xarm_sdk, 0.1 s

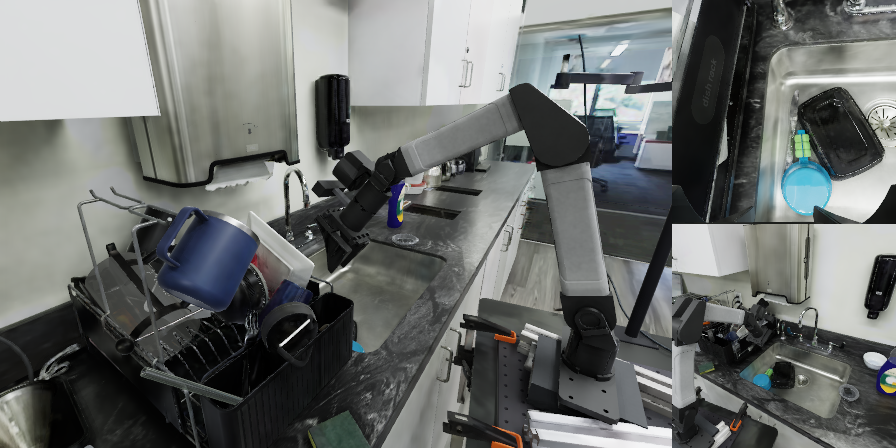R 455 48 286, 57 20 -80, 6 -98 -20, 50. Camera 97 573 620, 53 -77 -35, -82 -57 -1
arm.set_servo_cartesian([455.0, 48.0, 285.8, -166.1, -35.0, -4.3])
arm.set_gripper_position(577)

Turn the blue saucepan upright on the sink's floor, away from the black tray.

arm.set_servo_cartesian([461.9, 35.8, 204.9, -174.1, -29.3, 2.4])
arm.set_gripper_position(575)
